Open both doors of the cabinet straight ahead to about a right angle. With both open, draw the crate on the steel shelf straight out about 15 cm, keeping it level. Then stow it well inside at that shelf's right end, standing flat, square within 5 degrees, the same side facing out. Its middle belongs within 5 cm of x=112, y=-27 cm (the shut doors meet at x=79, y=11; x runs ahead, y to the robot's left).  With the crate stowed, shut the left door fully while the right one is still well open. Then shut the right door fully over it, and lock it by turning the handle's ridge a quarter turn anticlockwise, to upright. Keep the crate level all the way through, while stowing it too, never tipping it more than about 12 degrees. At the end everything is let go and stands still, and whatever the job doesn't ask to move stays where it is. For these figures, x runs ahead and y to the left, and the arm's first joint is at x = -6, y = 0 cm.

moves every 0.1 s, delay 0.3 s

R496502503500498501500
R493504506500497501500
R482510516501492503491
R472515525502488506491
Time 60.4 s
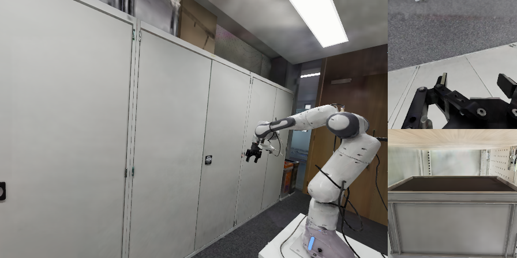C503 R622571524485599505409488460088e681481414

R457524539502483508483
R448530549502479510490
R439536559502476512481
R434539566503475513489
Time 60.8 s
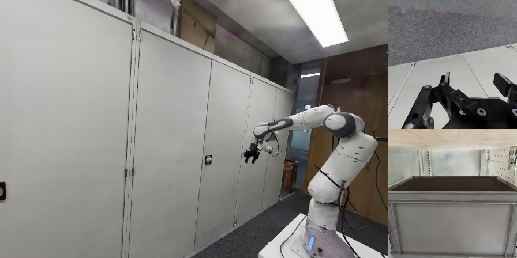C503 R617574526482598505413486453077e678481418

R435537567502481517483
R437534566501487520492
R444526559498498526491
R452518554496506530500
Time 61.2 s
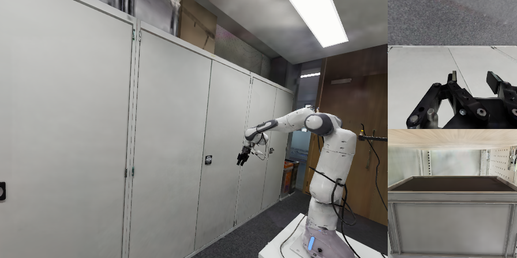C503 R601583539468595501427476436057e668483435

R463509545493514532500
R470503537491519533500
R474498529489521533500
R476495523488522534500
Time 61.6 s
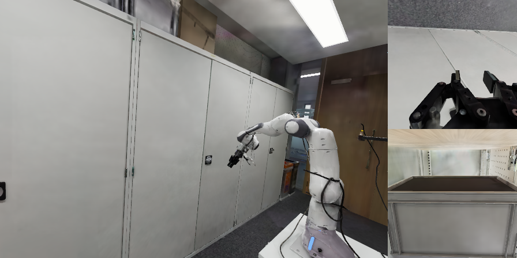C503 R585592554444583498437456436046e656489451

R477494520488523534500
R479494519487524535500
R481496517487524534500
R482497516487524534500
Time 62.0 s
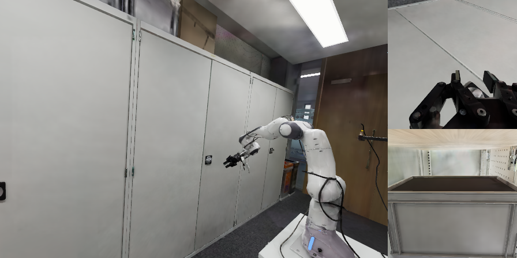C503 R578593563420560507444430457046e654494459

R483498516488524534500
R483498516488524534500
R486498515489521530500
R489498514491519526500
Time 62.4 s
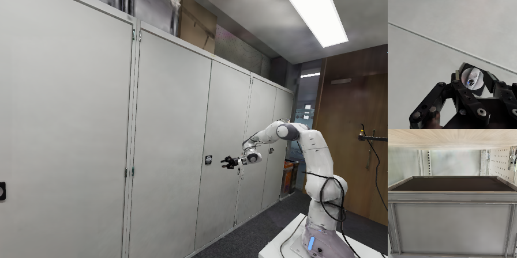C503 R571592569408531524464409481046e654497464

R493497511494514519500
R496496508496510514500
R499496505498505509500
R502495503500503505500
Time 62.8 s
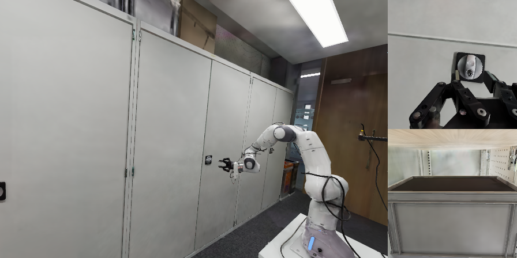C503 R566593573410508543490401497046e652501469

R503495502501502503500
R503495501501501503500
R502496500
R502496500
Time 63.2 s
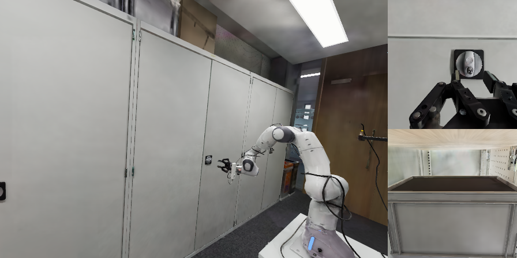C503 R565593574412503548498400501046e651503470

R502498499
hold
hold
hold
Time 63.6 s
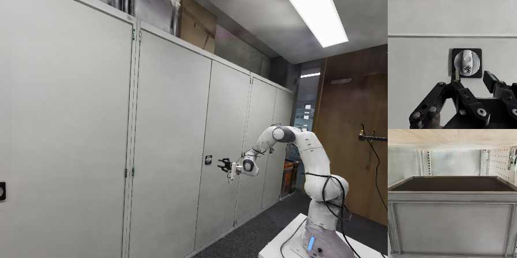C503 R565592575412501548499400501046e652503471

hold
hold
hold
R495499503
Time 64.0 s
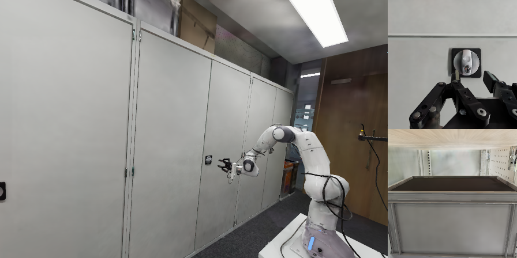C503 R565592574412500548500400500046e652503471

R490499506
R478498513
R468498520
R459500526500501499500
R455504529499501498500
R458506527498501497500
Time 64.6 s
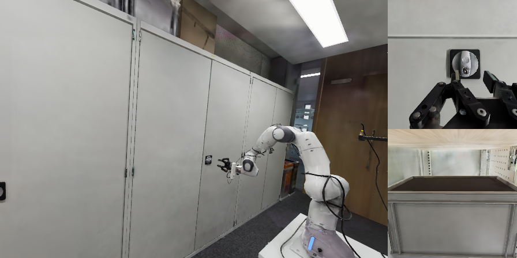C503 R563590575412498548502400499046e651503471

R464506525498501497500
R473506522498501497500
R480506519498501498500
R484506516497501498500
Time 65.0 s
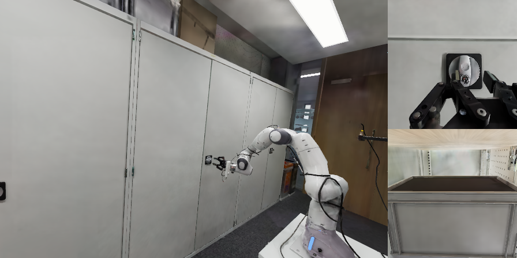C503 R553589580412497548502400498046e647508474

R486506514497501498500
R487505512497501498500
R488504510497501498500
R490504508496501497500
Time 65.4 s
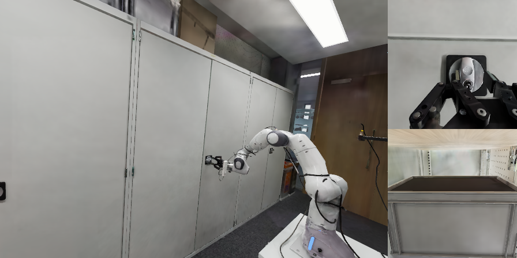C503 R548589584413497548502400497046e645511476

R492505507496501497500
R493504506496501498500
R494504506497501498500
R494505506497501498500
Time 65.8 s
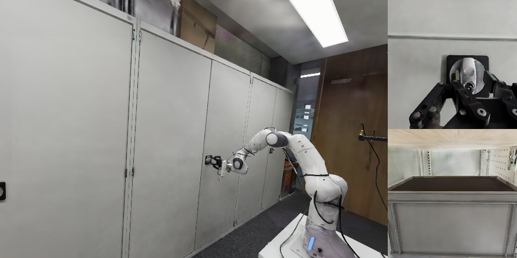C503 R546590585413497549502400497046e644512477

R495504505497500498500
R496502503
R498501502
hold
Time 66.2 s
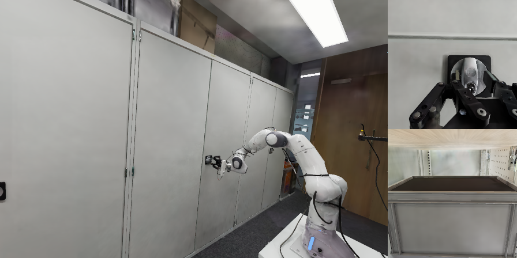C503 R545590586413499549501400499046e644513477

hold
R501501500500500500460
R501501499500500500460
R500500499500499500460
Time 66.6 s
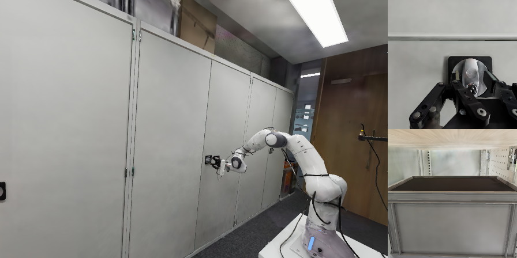C503 R544590587413500550500400500047e643513477

R500500500500500500466
R500500500500500500473
R500500500500500500473
R500500500500500500473
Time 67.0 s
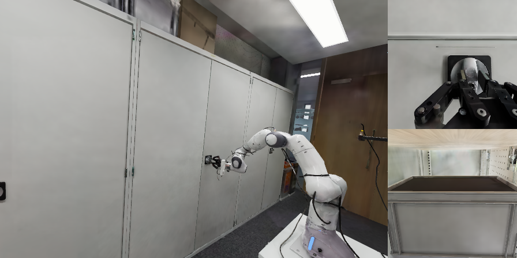C503 R545590587413500550500400500028e643513477

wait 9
R500501499
R500503498
R503503494500498500490
R506503491
R514503481500495500490
R522503471500492500490
R536503455500488500490
R549503442500486500490
R565502429500483499490
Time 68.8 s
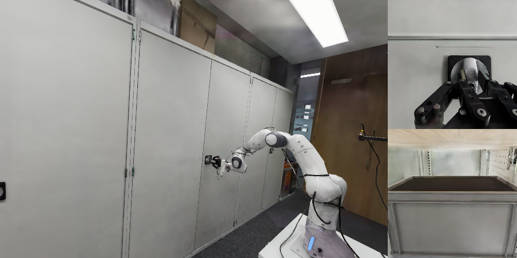C503 R545590586413500548500400500028e644513476

R577502422500482499490
R587502420500482499490
R593502421499484500490
R597502427499487500490
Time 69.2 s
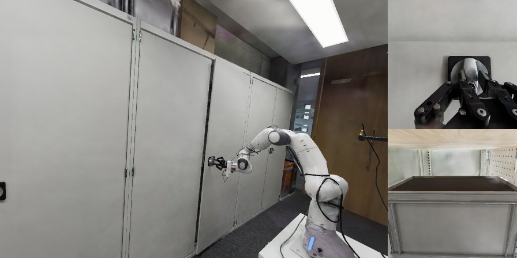C503 R554590576407500536500400500028e649508474

R599502432498489500490
R600502440499492500490
R600502446499494500490
R600502453499495500490
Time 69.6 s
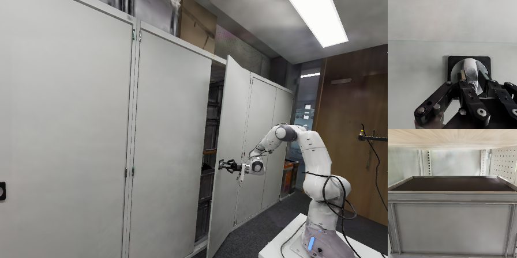C503 R576590556401500517500400499028e659500469

R600502459500495500490
R600502465500496500490
R599502470501497500490
R598502477
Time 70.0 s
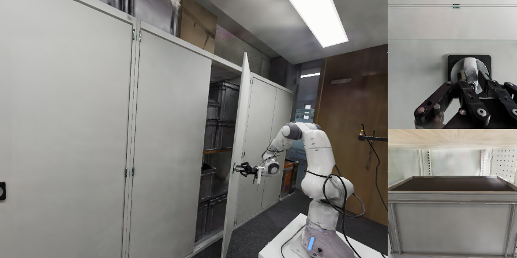C503 R602590541400500505500400501028e668495466

R597502482502500501490
R595502487
R594502492
R593502497502499502490
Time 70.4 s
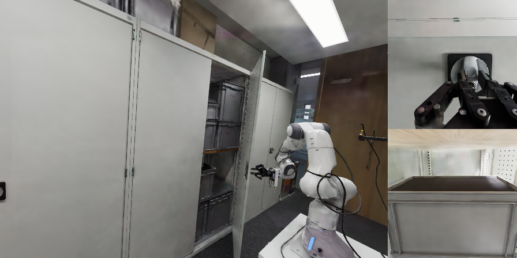C503 R631590532400501499499400502028e678494465

R593502501502498503490
R593502506502498503490
R593502510502498504490
R593502516502498504490
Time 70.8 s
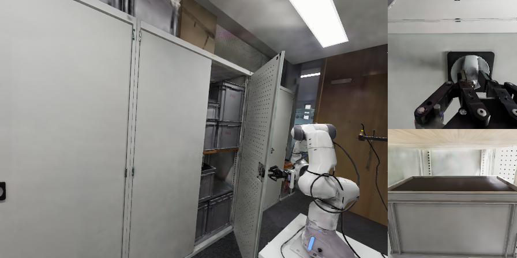C503 R659590530400503501497400502028e687497467

R593502520502499504490
R592502526501499504490
R592502530500500504490
R588502534500500504490
